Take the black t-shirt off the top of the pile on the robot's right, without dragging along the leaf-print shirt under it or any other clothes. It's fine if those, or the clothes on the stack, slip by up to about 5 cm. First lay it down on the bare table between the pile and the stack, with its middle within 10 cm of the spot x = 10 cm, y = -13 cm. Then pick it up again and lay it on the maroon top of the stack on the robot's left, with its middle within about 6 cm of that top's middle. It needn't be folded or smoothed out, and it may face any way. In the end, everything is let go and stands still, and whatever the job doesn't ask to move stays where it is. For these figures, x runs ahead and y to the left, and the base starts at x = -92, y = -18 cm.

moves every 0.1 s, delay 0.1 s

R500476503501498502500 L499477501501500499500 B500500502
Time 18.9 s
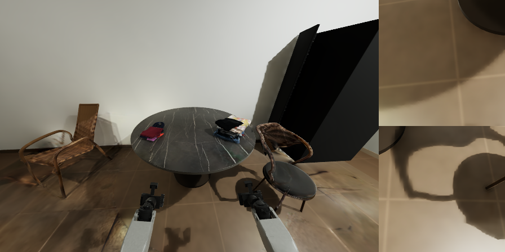C528 R593691361512562577598481500089e584660211 L441693359490562577599515501089e452660209 E500529

R503453506503496503500 L497456501502500498500
R504435510505494503500 L497440503504500497500
R510432512506495502500 L493439504504500498500
R507435510505495503500 L494441503504500498500
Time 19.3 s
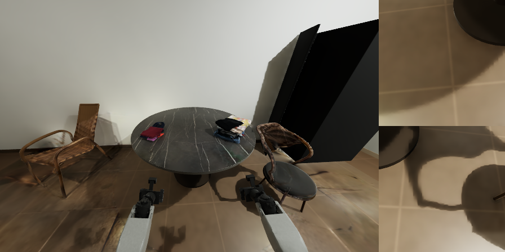C528 R591678362505561579599485505089e587659212 L442680359492561579599512501089e452660209 E500529

R503437509504495504500 L494441503504500498500
R503438510504495503500 L494441504504500498500
R505436513505495503500 L494442503503500498500
R506459509504497502500 L494462503e420481510
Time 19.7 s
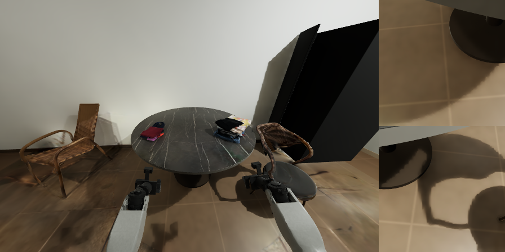C528 R592652367494557582599491513089e595657219 L442655361495556582600507501089e448659213 E500529

R507460511503497501491e564476515 L490458504501500500493e403473514
R506454513502496502491e583464519 L487446506501500500493e398464523
R506440518502493503485e598452528 L486431511503500500486e401458533
R518421525504494502490e598443539 L486416517504501499490e406453543
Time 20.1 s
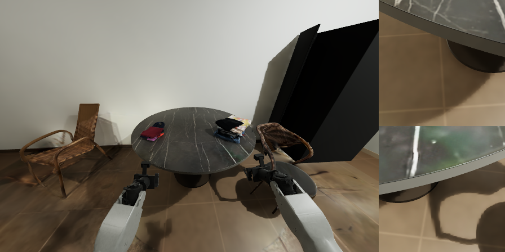C528 R591640369488554583598495517078e607653225 L441646362497555583600504501080e430655217 E500529

R519430522504496501484e584447534 L486430514503500500484e420456536
R517425524504495502490e572447537 L485427516503500500490e433457539
R515422525504494503495e564445539 L485423518504500499494e441456542
R517414528505494503491e556444542 L485419520505500499490e450456544
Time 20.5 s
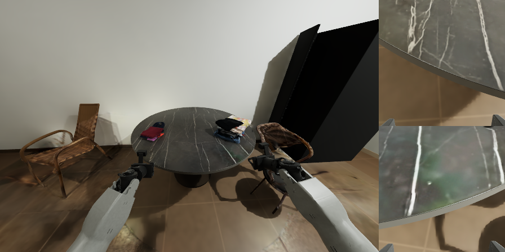C528 R593624375482551584597498522059e626641234 L439628366499553585600500501060e411645226 E500529

R517434522505497502491e544454530 L487441515504500501490e462465530
R517436521505497502494e534458527 L488447514504500501494e476473526
R511463512503498500500 L492473507
R507485506 L497489503
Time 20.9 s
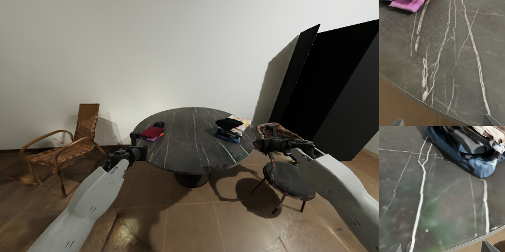C528 R597602382475546585596500528050e640627244 L435607372500549587600499500050e398633238 E500529

R499504500 L497500500
R499507499 L498503499
R501503499 L498503499
R501502500 L498501500
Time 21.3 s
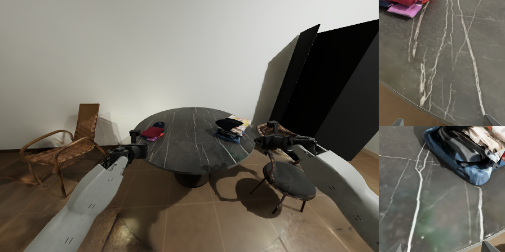C528 R598598383475545586596499528050e641625246 L436604372501548588600498500050e397632239 E500529

L498500500
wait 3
B505501500
B510501500
B514502500
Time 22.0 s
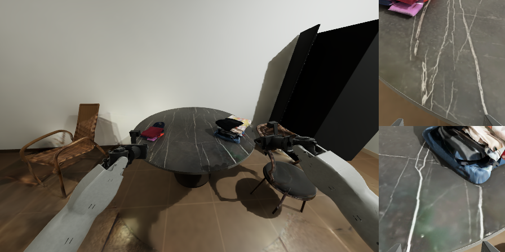C528 R599599384475545586596499528050e641625246 L435604373501549587600499500050e397632240 E500529

B518503500
B519503500
B519504500
B520504500
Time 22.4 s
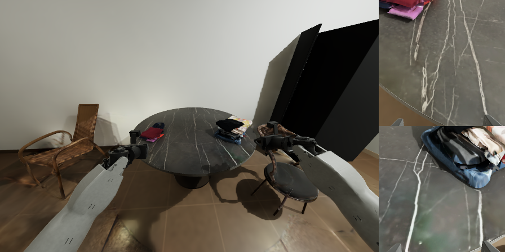C529 R597600384476545586596499527050e639626246 L434606374501549587600499499050e395634241 E500529

B520504500
B520504500
B520504500
B519504500
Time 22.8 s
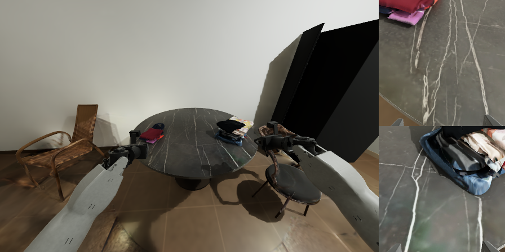C529 R597598385476545586596499527050e639624247 L434604376502549587600499499050e394632243 E500529

B519504500
B519504500
B519504501
B520503500
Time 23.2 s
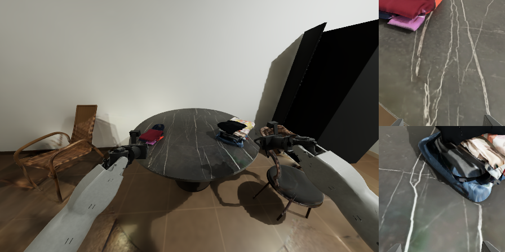C528 R597599389476545586596499527050e638625250 L434605379502549587600499499050e394633247 E500529

B520503500
B520503500
B520504500
B519504500
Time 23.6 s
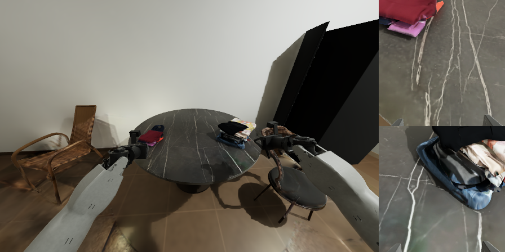C529 R597598384476545586596499528050e640624247 L434604374501549587600499499050e396632241 E500529

B519504500
B519504500
B519504500
B520504500
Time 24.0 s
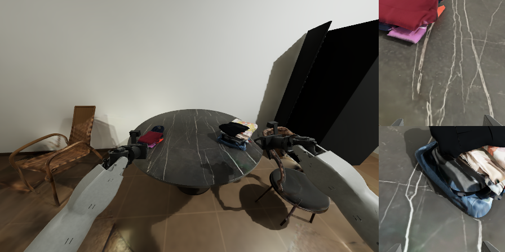C529 R600595386475545585596499528050e643621249 L436601375500549587600499500050e399629242 E500529

B520504500
B520504500
B520504500
B519504500
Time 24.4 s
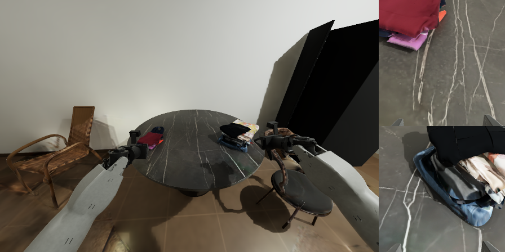C528 R598596388476545586596499527050e640622250 L435602378501549587600499499050e396630245 E500529

B519504500
B519504500
B519504500
B520504500
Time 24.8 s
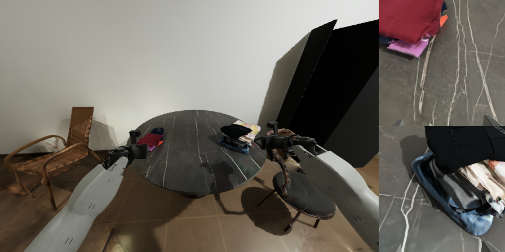C528 R599597386476545586596499528050e641623248 L435602376501549587600499499050e397630243 E500529

B520504500
B520503500
B520503500
B519503500
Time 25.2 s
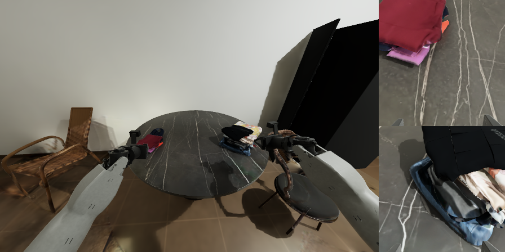C528 R597597386476545586596499527050e639623248 L434603377501549587600499499050e395631244 E500529

B519504500
B519504500
B520504500
B520504500
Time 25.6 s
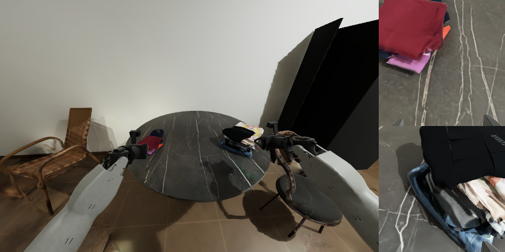C528 R598598388476545586596499528050e640624250 L434604378501549587600499499050e396632245 E500529

B520504500
B520504500
B519504500
B519504500
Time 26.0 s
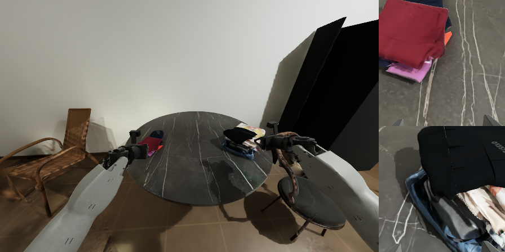C528 R597596388476545586596499528050e639622250 L434602378501549587600499499050e395630245 E500529

B519504500
B519504500
B520504500
B520504500
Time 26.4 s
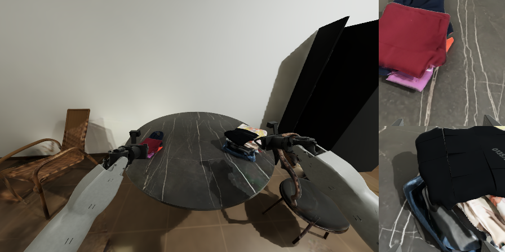C528 R597596387476545586596499527050e639622249 L434602377501549587600499499050e395630244 E500529

B520504500
B520504500
B515503500
B510502500
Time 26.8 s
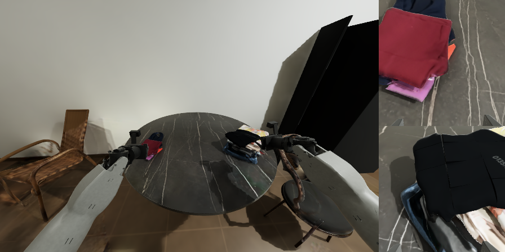C527 R599595390476545586596499527050e640621251 L435601381502549587600499499050e396629248 E500529

B505501500
hold
hold
hold
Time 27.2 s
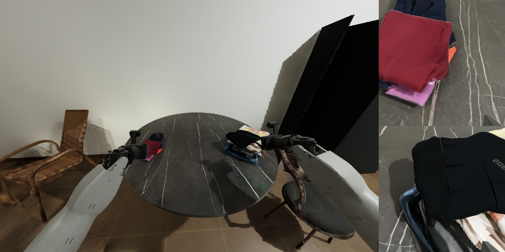C529 R599601386474545585596499529050e643626250 L435607374500549587600499501050e399635240 E500529

R493505512497498499500
R486510524494496498500
R484507529494496498500e504476532
R487498531495497498500e506470533
R492497531495497497500
